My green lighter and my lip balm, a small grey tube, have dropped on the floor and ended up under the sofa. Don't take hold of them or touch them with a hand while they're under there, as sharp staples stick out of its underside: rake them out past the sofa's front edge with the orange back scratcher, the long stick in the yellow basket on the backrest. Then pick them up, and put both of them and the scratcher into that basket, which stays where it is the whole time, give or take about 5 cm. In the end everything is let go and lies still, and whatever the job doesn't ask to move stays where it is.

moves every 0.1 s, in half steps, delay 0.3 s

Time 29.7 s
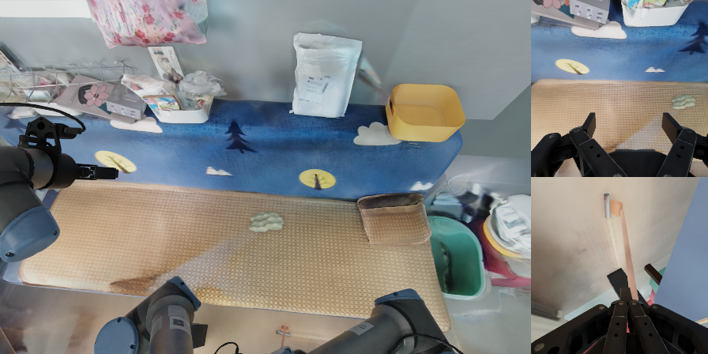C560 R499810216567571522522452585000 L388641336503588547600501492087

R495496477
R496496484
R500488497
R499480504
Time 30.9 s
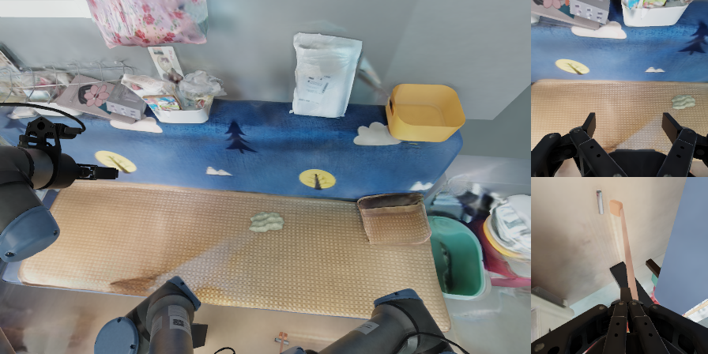C560 R498799213567572520523454586000 L388641336503588547600501492087

R503488503499504501500
R503478506499508501500
R507446510500518506500
R510424516503526509500
R515392519501536513500
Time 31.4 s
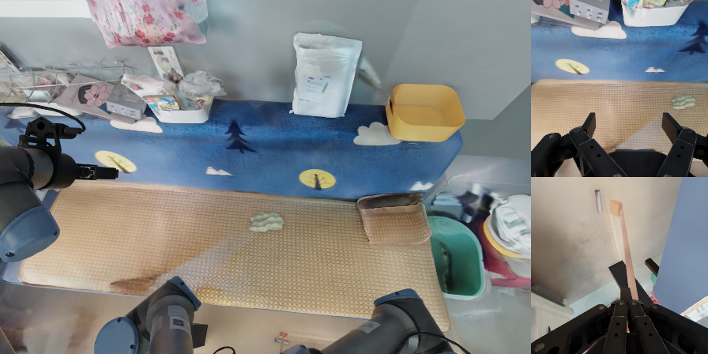C560 R498797213567572519524455586000 L388641336503588547600501492087

R517382517501540516500
R521372516498542518500
R522372515498542518500
R524372510495542518500
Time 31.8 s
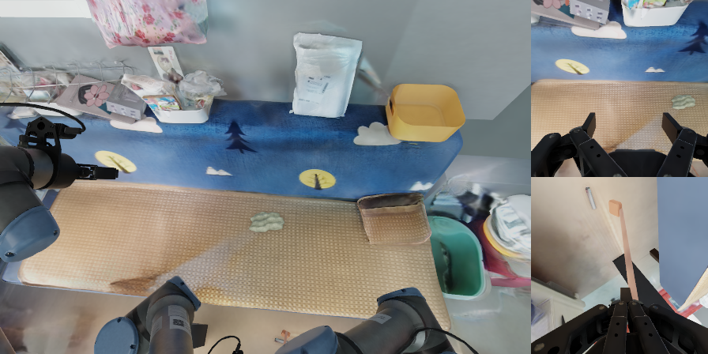C560 R500782216565576508541456580000 L388641336503588547600501492087

R524372508495540518500
R527372505493540521500
R527372505493538521500
R528374503492538524500
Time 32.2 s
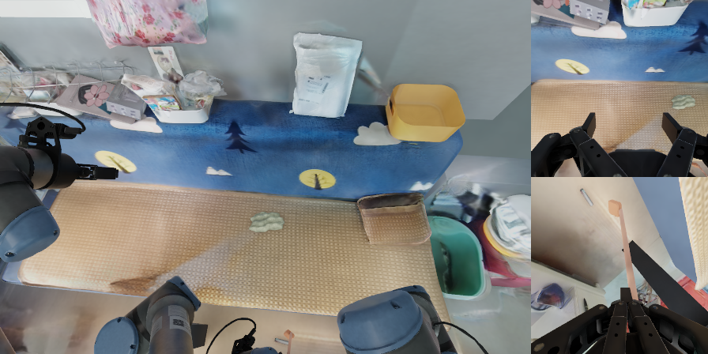C560 R504759218555583491566463566000 L388641336503588547600501492087

R530374502492536524500
R530376502490536527500
R528376503490536527500
R528378506490534527500
